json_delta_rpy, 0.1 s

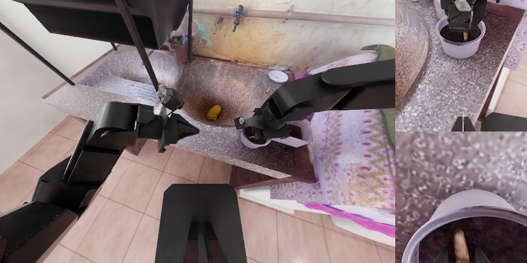R 399 -183 53, 1 0 -100, 100 7 1, 20. L 367 32 139, 16 -87 -47, -99 -17 -1, 1. Base. Camera 217 26 398, 50 0 -87, 0 -100 0

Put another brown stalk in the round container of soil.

{"right": {"grip": 0.21}}
